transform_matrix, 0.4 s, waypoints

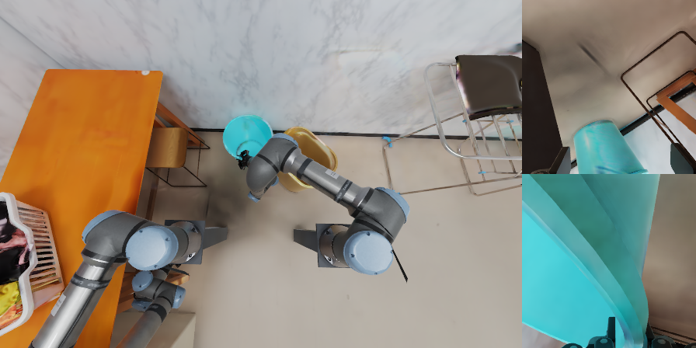R 516 162 315, 44 61 -66, -90 24 -38, 24. L -50 479 372, 74 -13 -65, 47 80 37, 88. Camera 67 1 1514, 27 0 -96, 2 -100 0
right matrix: 0.075 -0.896 0.438 0.516 -0.753 0.237 0.614 0.162 -0.654 -0.375 -0.657 0.315; gripper: 0.024
left matrix: -0.476 0.467 0.745 -0.050 0.582 0.803 -0.132 0.479 -0.659 0.371 -0.654 0.372; gripper: 0.088

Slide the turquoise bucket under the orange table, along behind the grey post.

right matrix: 0.390 -0.913 0.121 0.350 -0.645 -0.177 0.744 0.154 -0.657 -0.369 -0.657 0.322; gripper: 0.000
left matrix: -0.476 0.468 0.745 -0.050 0.582 0.802 -0.132 0.479 -0.659 0.370 -0.654 0.372; gripper: 0.087
